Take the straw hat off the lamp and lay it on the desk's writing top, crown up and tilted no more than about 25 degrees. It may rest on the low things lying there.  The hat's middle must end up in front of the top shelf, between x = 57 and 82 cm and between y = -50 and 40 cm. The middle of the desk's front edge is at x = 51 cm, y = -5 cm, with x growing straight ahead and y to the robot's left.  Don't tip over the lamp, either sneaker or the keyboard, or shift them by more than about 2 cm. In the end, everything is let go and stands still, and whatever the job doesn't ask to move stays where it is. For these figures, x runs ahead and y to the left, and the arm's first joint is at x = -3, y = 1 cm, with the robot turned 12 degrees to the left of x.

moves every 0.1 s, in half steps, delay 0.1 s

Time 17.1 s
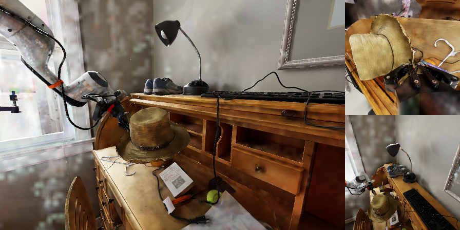C510 R454555415562575475449562560005e370452333

R529600491492522506496
R531602491491522504496
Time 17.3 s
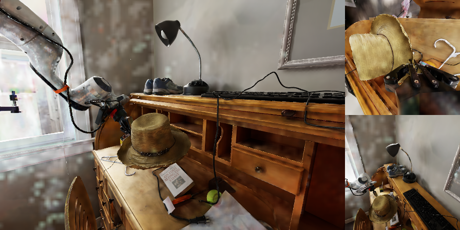C510 R455560416561575474449562560005e373455335

R533610492491524504496
R528596488491522504496
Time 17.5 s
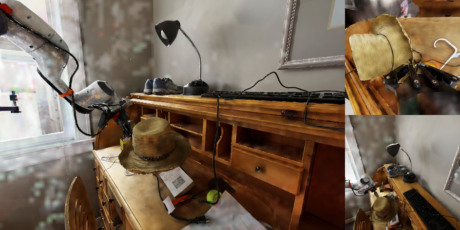C510 R457567417559575471451562561005e377459339

R528602488491522504496
R530604487491522504496
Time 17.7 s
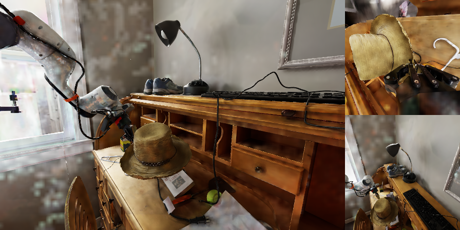C510 R458572419558576469452562561005e380464342

R530612487491522504496
R530620487491520504496
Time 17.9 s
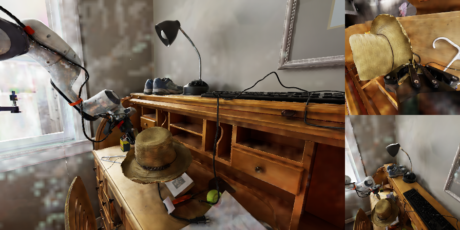C510 R459577420557576467452563562005e382467344

R526622486491518504496
R523610483491518502496
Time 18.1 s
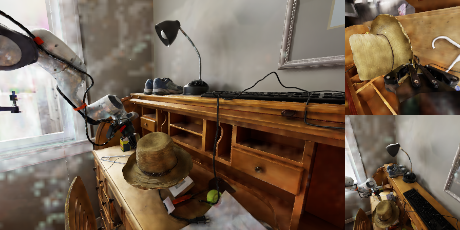C510 R461585421555576465453563562005e385473348

R520598478491516502496
R516582475494514501496
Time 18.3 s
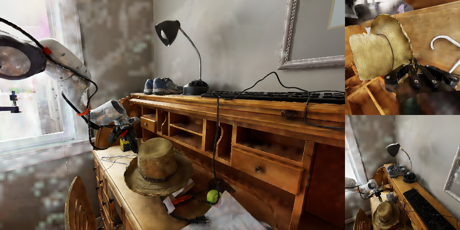C510 R461590422554576464453563562005e386477350

R515570473494514501496
R513560470494512501496
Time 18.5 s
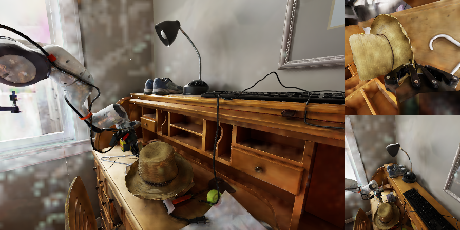C510 R462596423554576464454563563005e388481352

R512550470494512501496
R510546467494512501496
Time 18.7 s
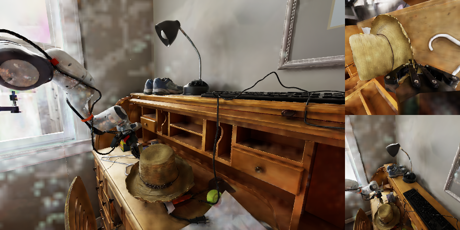C510 R462597423554576463454563563005e388483353

R508544467494512499496
R508546467494512499496
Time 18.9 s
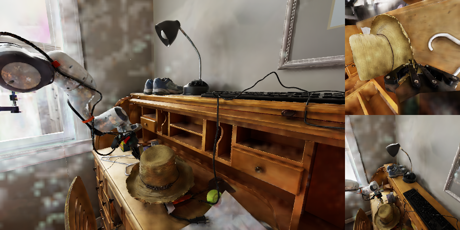C510 R463599423553576463454563563005e388484354

R506548467494512499496
R506548467494510501496
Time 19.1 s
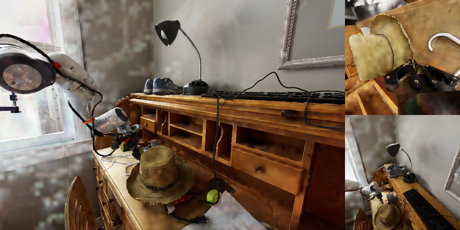C510 R463600424554576463454563563005e388485354

R507546465496510501496
R507540465496510501496
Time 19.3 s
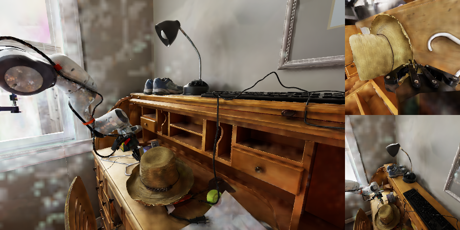C510 R463602424554576463454563562005e389486355

R507534465496510501496
R504532466496510501496
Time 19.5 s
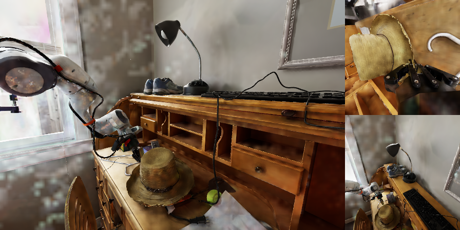C510 R463602423554576463454563562005e389486355

R504530466496510501496
R504530466496510501496
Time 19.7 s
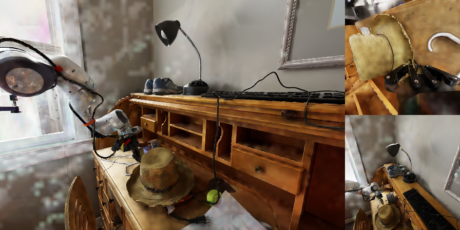C510 R463602423554575462454564562005e389487355

R504528468496510501496
R501520478498508501496
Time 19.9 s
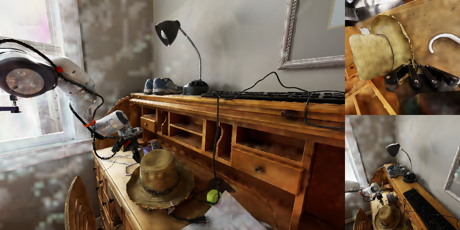C510 R464605421553575461456564563005e389488355

R499508487498506501496
R495500495
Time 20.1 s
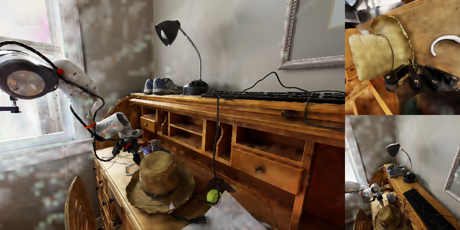C510 R464606419553575459457565563005e390489355

R495498497
R494498501
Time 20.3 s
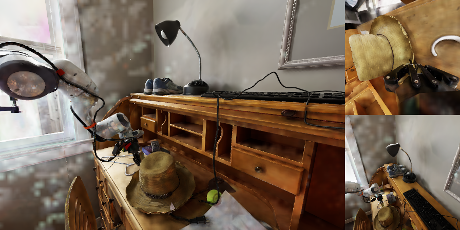C510 R465606419553574459457565563005e390489355

R494498501
R493498502
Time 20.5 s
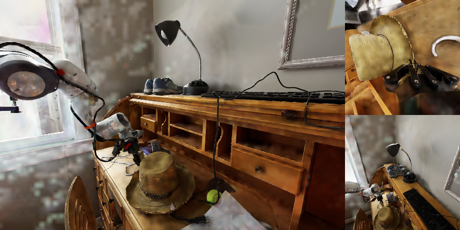C510 R465606419552574459457565563005e390489355

R494498501
R496498501
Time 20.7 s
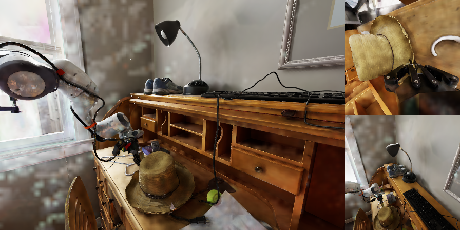C510 R464606419552575458457565563005e390489355

hold
hold
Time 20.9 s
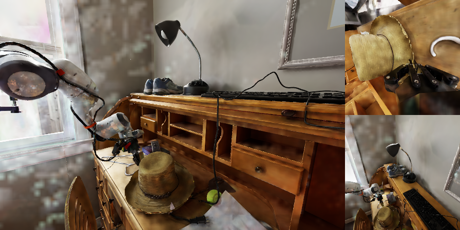C510 R464606419552575458457565563005e390489355

hold
hold
R500498500500498500521
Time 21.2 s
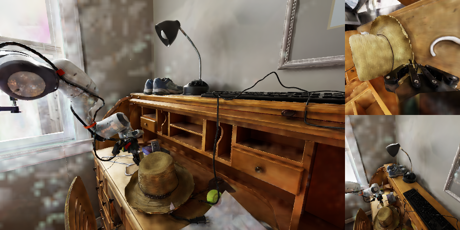C510 R464606419552575458457565563005e390489355

R500498500500498500521
R500498498500498500520
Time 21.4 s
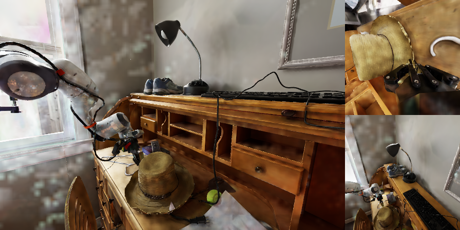C510 R464606419552575458457565563010e390489355

R500498498500498500511
hold
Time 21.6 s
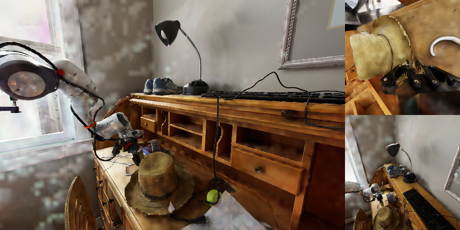C510 R464606419552575458457565563026e390489355

hold
hold
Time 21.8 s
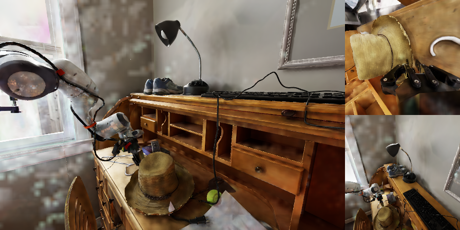C510 R464606419552575458457565563026e390489355

hold
hold
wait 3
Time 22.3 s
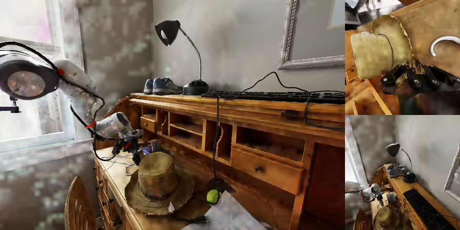C510 R464606419552575458457565563026e390489355

R487480511500500500506
R474458522502500500506
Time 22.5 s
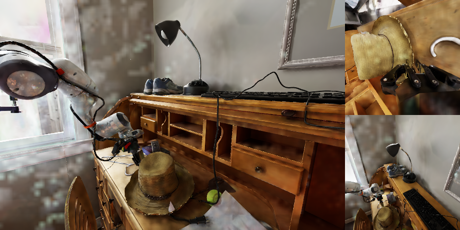C510 R464606419552575458457565563026e390488355

R460430529502500500513
R450408529500502500508
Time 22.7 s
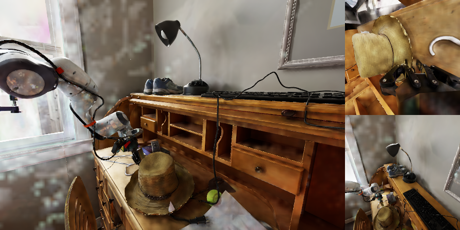C510 R463603421552575460457564563033e389487355

R445382522498502500519
R443366515496502499512
